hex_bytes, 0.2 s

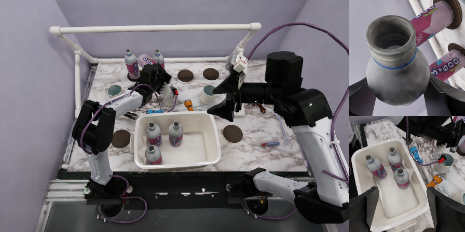R 122 466 322, -90 34 28, 31 1 95, 73. L -86 682 639, 32 45 84, -50 83 -25, 64. Camera 855, 0 87 49, 100 0 0

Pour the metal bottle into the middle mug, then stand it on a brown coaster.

80080080080080080033D83E8C47CF7A38A3511630
